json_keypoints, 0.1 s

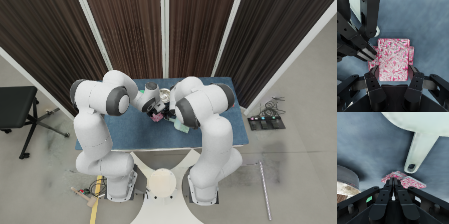R 435 15 32, 24 63 -73, -97 21 -14, 1. L 434 77 25, 0 0 -100, -68 73 1, 58. Camera -158 -40 1133, 48 2 -88, 4 -100 0
{"right": {"points": [406.0, -61.0, 120.6, 445.4, 12.8, 33.9, 425.0, 17.3, 31.1]}, "left": {"points": [434.5, 76.8, 144.6, 407.7, 105.8, 24.8, 460.3, 48.9, 24.4]}}

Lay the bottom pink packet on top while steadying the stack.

{"right": {"points": [406.8, -60.0, 112.7, 445.2, 13.0, 24.9, 425.7, 17.2, 22.3]}, "left": {"points": [435.1, 77.5, 141.7, 404.6, 110.6, 21.9, 464.8, 45.4, 21.4]}}
